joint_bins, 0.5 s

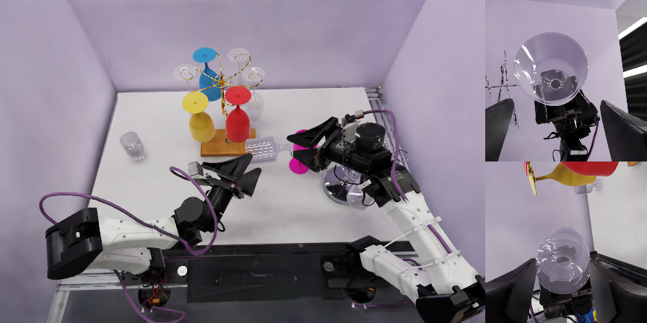R joints 20 49 55 -24 -25 79, 233 -108 336, 67 69 -28, -15 -25 -96, 56. L joints -69 66 22 62 -39 -90, 196 6 307, 85 -48 23, -11 27 96, 90. Camera -204 25 954, 53 0 -84, -2 -100 -2

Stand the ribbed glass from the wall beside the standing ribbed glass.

128 128 128 128 128 128 43 139 141 142 126 136 124 254
